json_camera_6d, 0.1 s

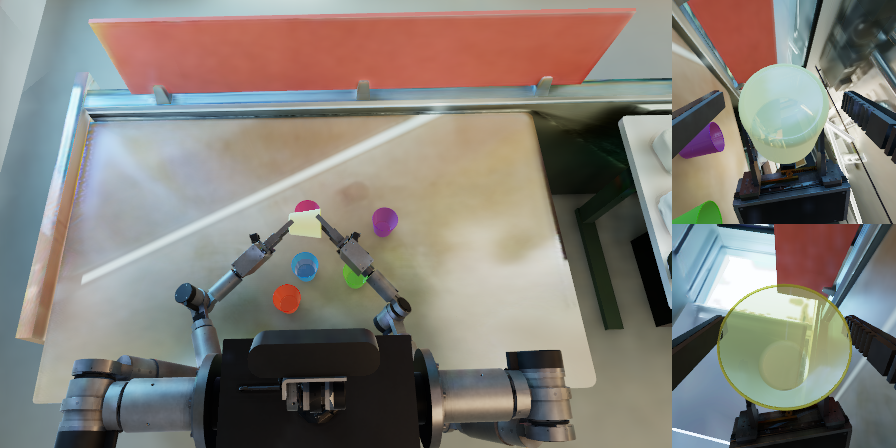R -41 -4 1226, -69 -71 13, -1 19 98, 79. L -122 3 1224, 73 -68 5, 2 -5 -100, 82. Camera 1367, 1 -38 -92
{"right": {"position": [-0.041, -0.004, 1.226], "rotation": [0.723, -0.678, 0.135, -0.006, 0.190, 0.982], "gripper": 0.079}, "left": {"position": [-0.122, 0.003, 1.224], "rotation": [-0.684, -0.729, 0.027, 0.016, -0.052, -0.999], "gripper": 0.082}}

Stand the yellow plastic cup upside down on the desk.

{"right": {"position": [-0.041, -0.001, 1.228], "rotation": [0.722, -0.678, 0.139, -0.006, 0.195, 0.981], "gripper": 0.068}, "left": {"position": [-0.112, 0.003, 1.224], "rotation": [-0.681, -0.732, 0.029, 0.013, -0.052, -0.999], "gripper": 0.075}}
